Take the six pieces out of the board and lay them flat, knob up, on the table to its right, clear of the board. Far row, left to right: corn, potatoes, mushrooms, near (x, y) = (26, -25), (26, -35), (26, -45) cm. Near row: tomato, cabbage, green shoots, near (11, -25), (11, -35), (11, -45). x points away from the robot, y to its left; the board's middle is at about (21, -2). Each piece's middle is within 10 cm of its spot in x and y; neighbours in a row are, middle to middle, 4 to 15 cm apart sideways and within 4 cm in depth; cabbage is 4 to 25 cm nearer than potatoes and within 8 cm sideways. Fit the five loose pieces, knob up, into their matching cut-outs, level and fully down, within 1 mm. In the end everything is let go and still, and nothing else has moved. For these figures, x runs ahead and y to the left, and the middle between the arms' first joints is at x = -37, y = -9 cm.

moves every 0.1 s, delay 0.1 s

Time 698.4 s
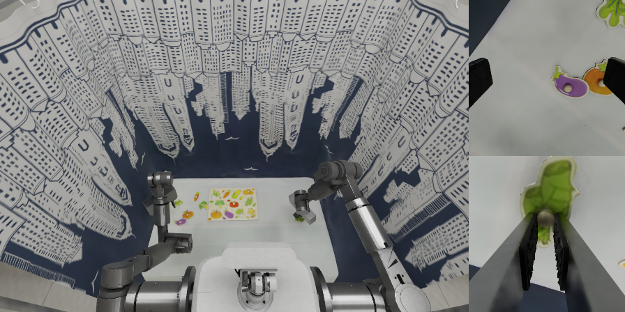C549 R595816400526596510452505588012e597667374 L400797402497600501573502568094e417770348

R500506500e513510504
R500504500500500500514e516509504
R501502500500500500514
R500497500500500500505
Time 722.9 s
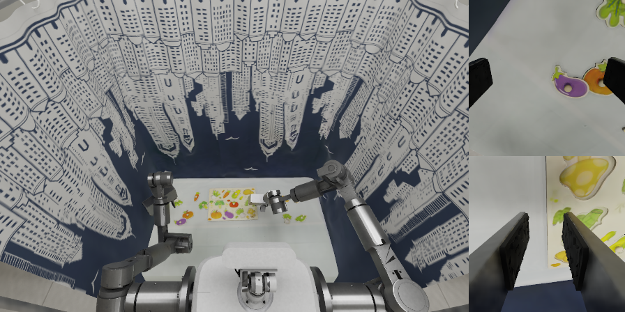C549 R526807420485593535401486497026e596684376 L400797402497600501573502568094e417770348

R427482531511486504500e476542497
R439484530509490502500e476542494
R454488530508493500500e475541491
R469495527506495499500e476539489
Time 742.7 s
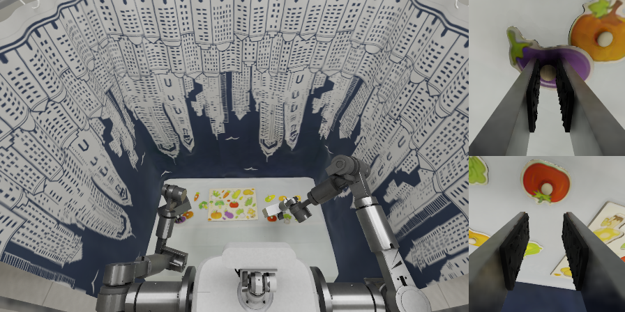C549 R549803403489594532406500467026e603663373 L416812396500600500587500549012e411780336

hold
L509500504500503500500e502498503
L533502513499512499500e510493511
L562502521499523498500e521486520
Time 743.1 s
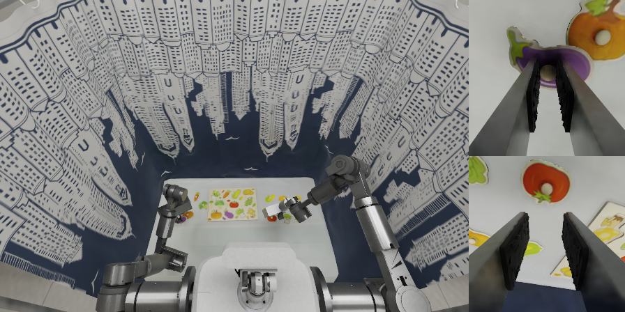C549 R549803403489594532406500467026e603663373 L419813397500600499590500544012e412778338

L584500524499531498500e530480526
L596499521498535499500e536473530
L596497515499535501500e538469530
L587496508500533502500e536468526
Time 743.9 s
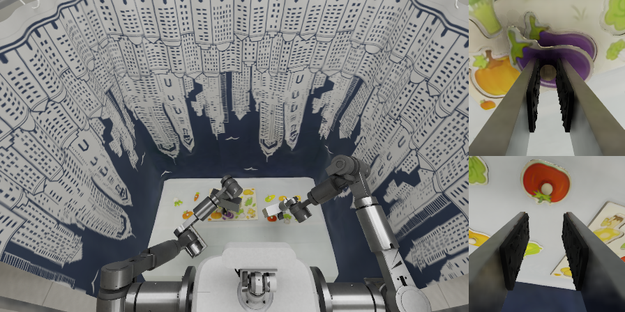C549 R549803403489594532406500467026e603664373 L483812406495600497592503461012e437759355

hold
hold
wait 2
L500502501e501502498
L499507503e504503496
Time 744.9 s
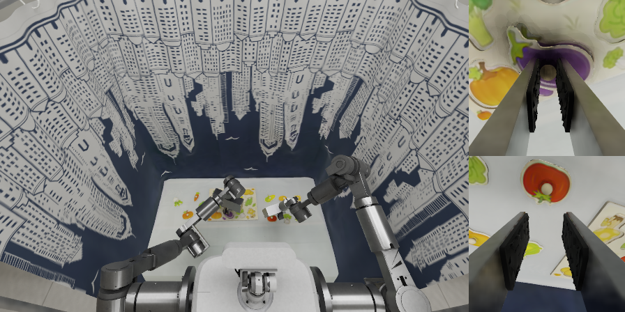C549 R549803403489594532406500467026e603664373 L484814408494600497591505459012e440758355

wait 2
L501501500e501501498
L502505500e504502496
L503506500e504503496
L502503499e502502498
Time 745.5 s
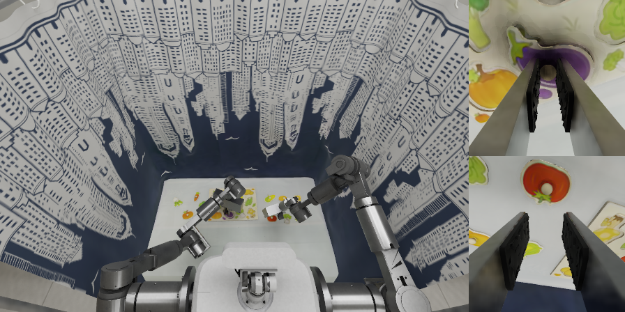C549 R549803403489594532406500467026e603664373 L484816408494600497591505459012e440758354

hold
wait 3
L500501500e501502498
L500505500e503503496
L500506500e503504495
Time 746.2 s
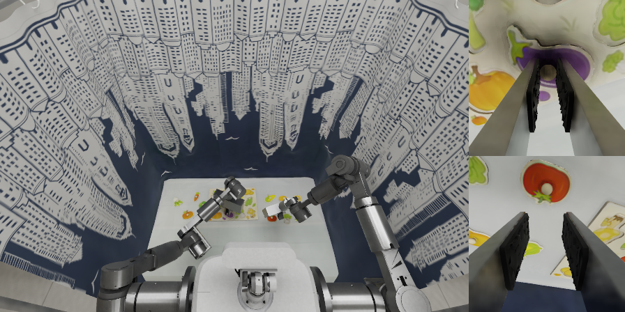C549 R549803403489594532406500467026e603664373 L485817408494600497591505459012e441759354

L500503499e502502497
hold
hold
hold
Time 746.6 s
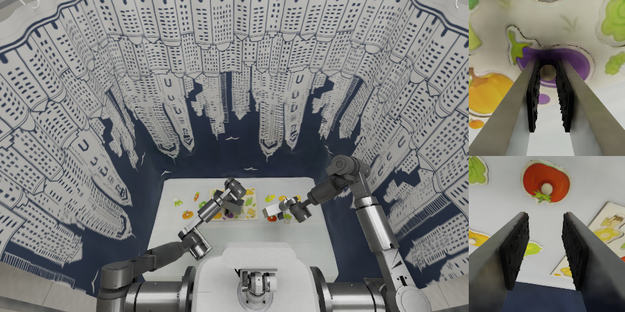C549 R549803403489594532406500467026e603664373 L485818408494600497591505459012e442759353

hold
L500500500500500500514
L500500500500500500514
hold
hold
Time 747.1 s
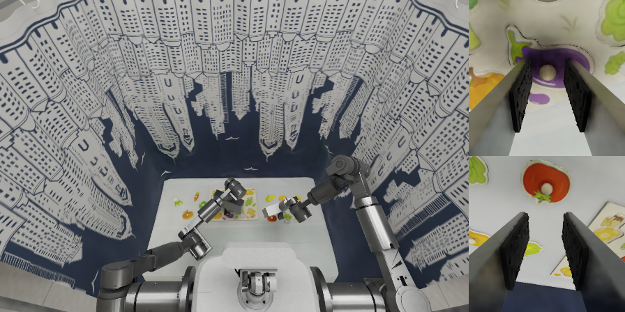C549 R549803403489594532406500467026e603664373 L485818407494600497591505459026e442759353

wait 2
L500497500
L500494500
L500490501e489494511
L500487501e485491514
L499486501
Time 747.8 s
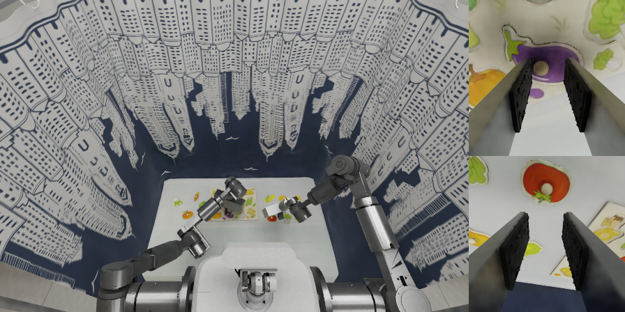C549 R549803403489594532406500467026e603664373 L486815407495600497591504459026e441758354

L499486500
L500492500
Le493497506
Le492497505
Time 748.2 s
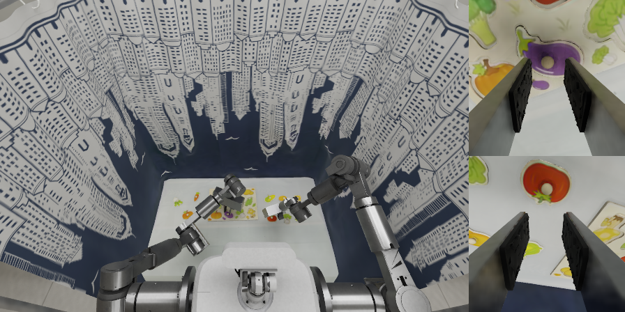C549 R549803403489594532406500467026e603664373 L485810407494600497591504459026e439756357

hold
hold
hold
L490502501500497499500e492506498
L460507504499491497500e474519492
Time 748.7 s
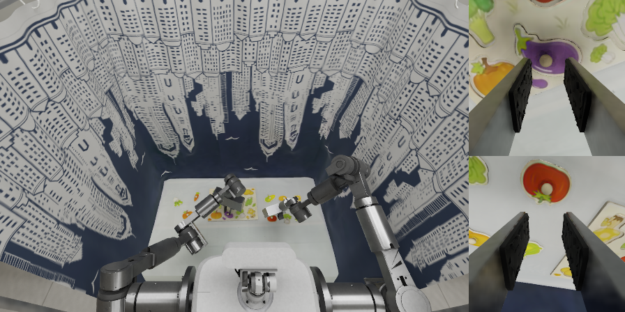C549 R549803403489594532406500467026e603664373 L485810407495600497591504460026e436756357

L422511506499485496500e453531485
L394512504501480496500e440536477
L383509497502478498500e438534472
L394504492502481501500e447525473
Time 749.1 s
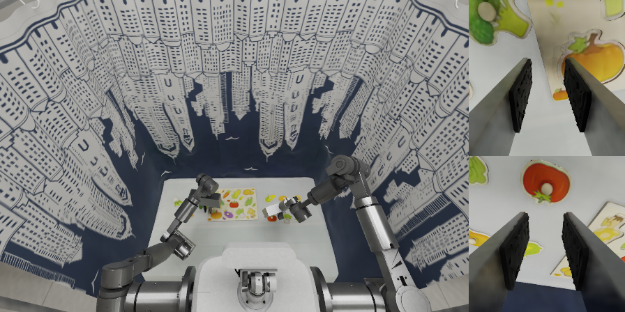C549 R549803403489594532406500467026e603664373 L456813410501600497598498479026e420766352

L429501492502488502500e466514482
L473500496501495501500e487506492
L496501499
hold
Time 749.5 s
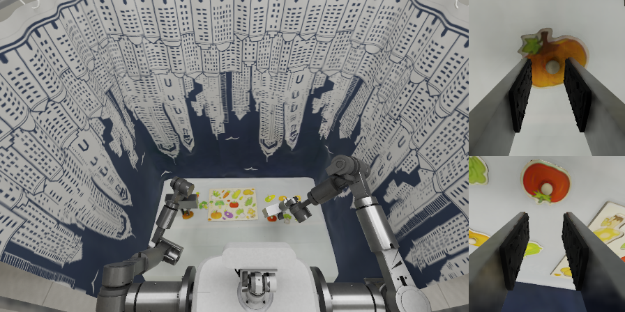C549 R549803403489594532406500467026e603664373 L424814408500600500600500499026e405773345

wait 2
L502503499
L503506499
L502508499
L501508500
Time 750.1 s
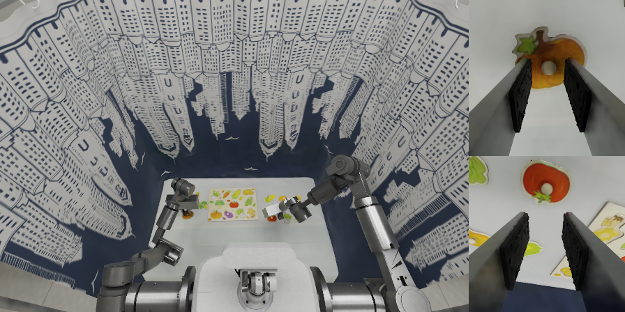C549 R549803403489594532406500467026e603664373 L425815408500600500600500499026e405774344

L500506500
L500504500
L500505500
L500503500500500500483
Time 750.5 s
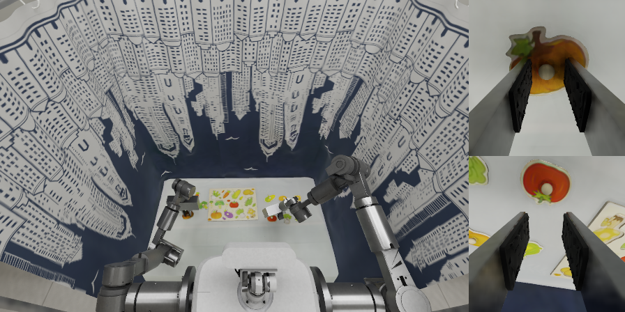C549 R549803403489594532406500467026e603664373 L425818408500600500600500499026e405775343

L500501499500500500483
L500500500500500500495
hold
L500497500
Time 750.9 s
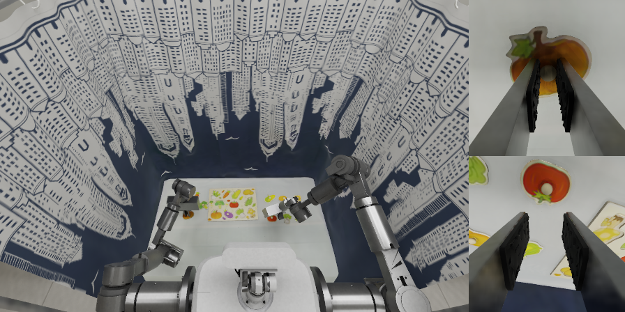C549 R549803403489594532406500467026e603664373 L426819408500600500600500499012e405775343

L500494500
L500490500500500500505
L500487500
L501486500
L501490500
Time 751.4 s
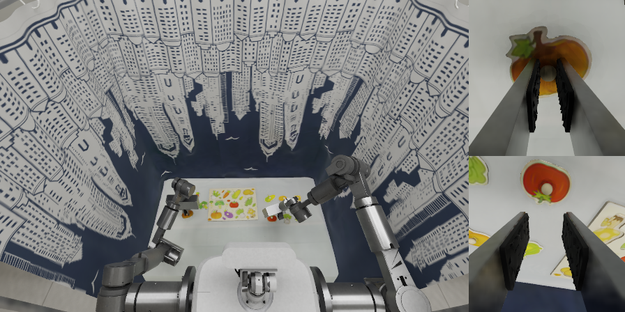C549 R549803403489594532406500467026e603664373 L425815408499600500600501499012e405774344

L500496501
hold
hold
hold
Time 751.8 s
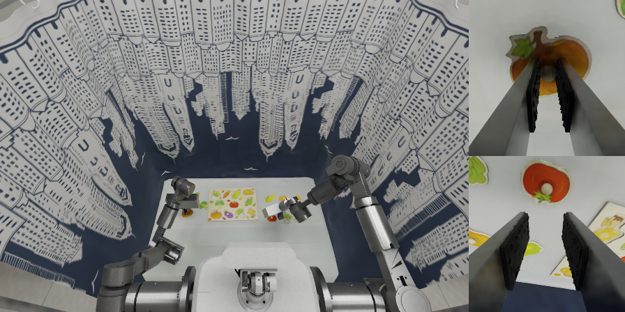C549 R549803403489594532406500467026e603664373 L425813408500600500600500499012e408773346

L526503501500507499500e515499502
L582505502499521499500e551493508
L621499501500530500500e577484511
L600493499501525500500e563483507
L543494499501511500500e527491503
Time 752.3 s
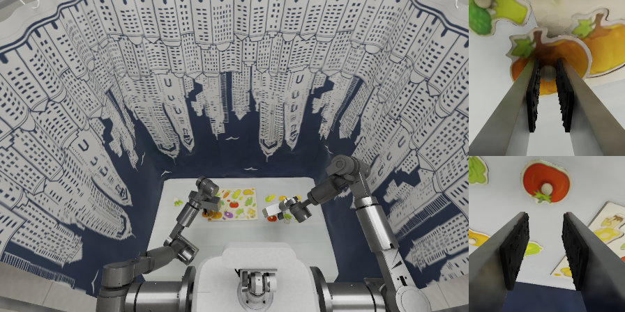C549 R549803403489594532406500467026e603664373 L460813407500600499595500468012e425770348

L507498500
hold
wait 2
L500503499e502501498
L501508499e506504494
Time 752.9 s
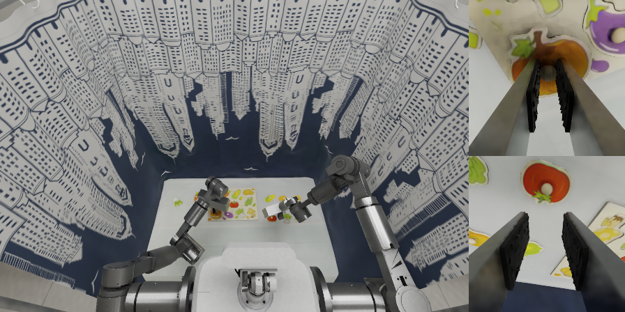C549 R549803403489594532406500467026e603664373 L467812407500600500593500462012e432768348

L501508498500499500500e507504493
L501504499e503502497
hold
hold
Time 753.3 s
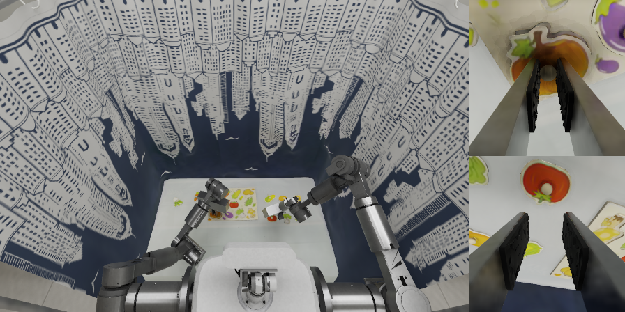C549 R549803403489594532406500467026e603664373 L466815407499600500593501463012e433769346

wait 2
L501503500e502501499
L502509501e505502495
L502511501e506502495
L501506500e503501497
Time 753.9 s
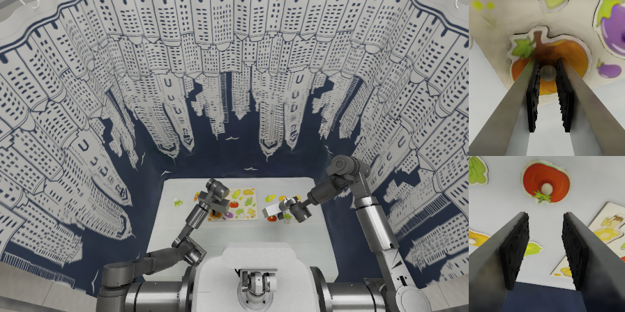C549 R549803403489594532406500467026e603664373 L467817407500600500593501463012e434769345

hold
hold
hold
hold
L500500500500501500514
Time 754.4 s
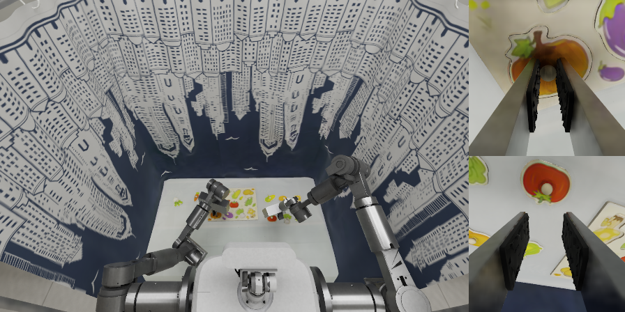C549 R549803403489594532406500467026e603664373 L467818407500600500593501463012e435770345

L500500500500501500514
hold
hold
hold
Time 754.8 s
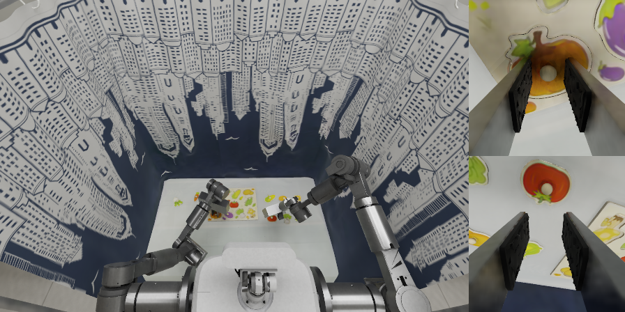C549 R549803403489594532406500467026e603664373 L467818407500600500593500463026e434769345

hold
L500497500
L501494500
L500490500e487495511
L500487500e483493514
L499486501
L499486501
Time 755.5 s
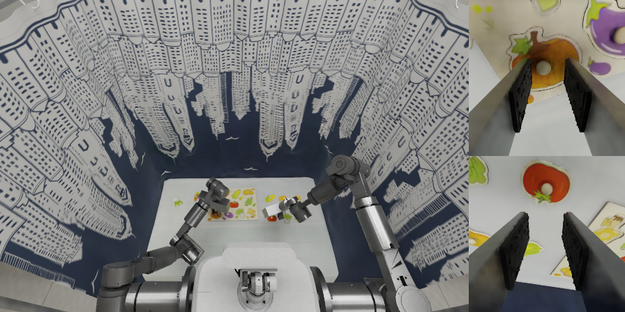C549 R549803403489594532406500467026e603664373 L468814407500600500593500463026e431768348

L500492500
L500498500e493498505
Le492498505
hold
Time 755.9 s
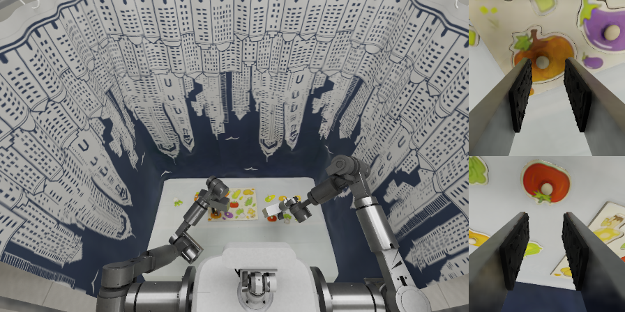C549 R549803403489594532406500467026e603664373 L468811406500600500593500462026e430767350

hold
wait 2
L488502512e496497504
L459507536500498500500e487491511
L438510549e481487516
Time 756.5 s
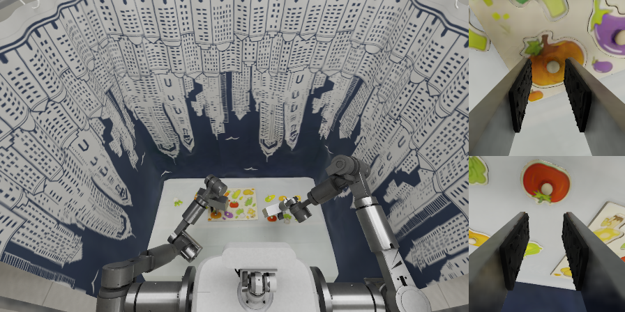C549 R549803403489594532406500467026e603664373 L463812411500600500593500462026e428766351

L448508538e485489512
L477503516e494495505
L496499503
hold
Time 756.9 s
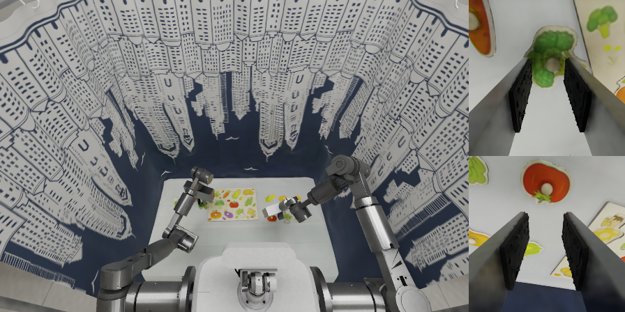C549 R549803403489594532406500467026e603664373 L446815424499600500593501464026e423762356

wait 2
L501505500
L501508499
L501508499
L500506499e488501501
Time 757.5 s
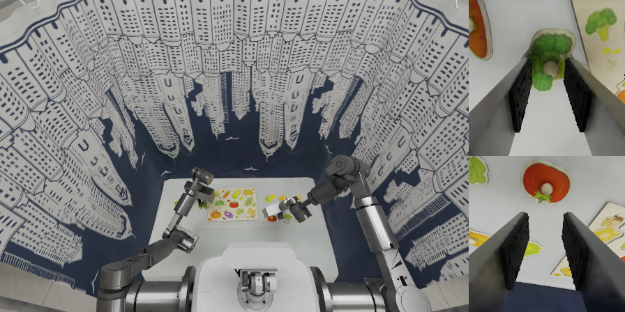C549 R549803403489594532406500467026e603664373 L446816424500600500593500464026e423762355

L500504500e485500503
L499505500
L499503500500500500483
L500501500500500500483
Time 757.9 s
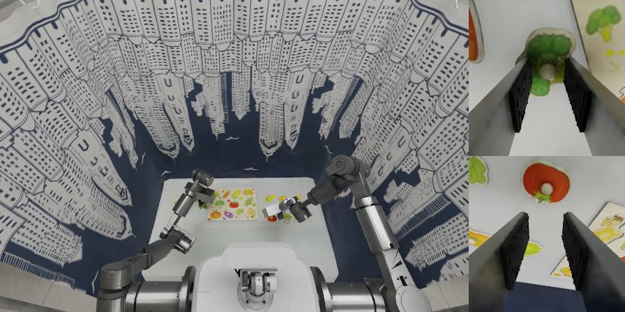C549 R549803403489594532406500467026e603664373 L447818424500600500593500464020e420763356

L500501500500500500495
Le493499502
L500497500e492498503
L500494500
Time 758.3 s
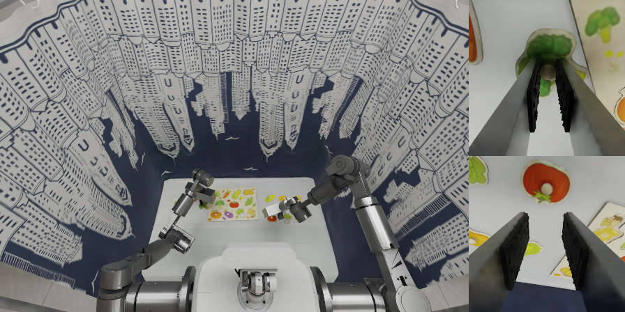C549 R549803403489594532406500467026e603664373 L447818424500600500593500464012e419762356

L500490500500500500506
L500487500
L500486500
L500490500e490494506
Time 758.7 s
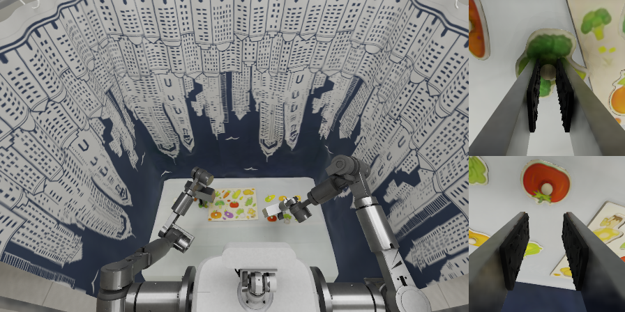C549 R549803403489594532406500467026e603664373 L447814424500600500593500464012e418761357

L500496500e490496504
hold
hold
hold
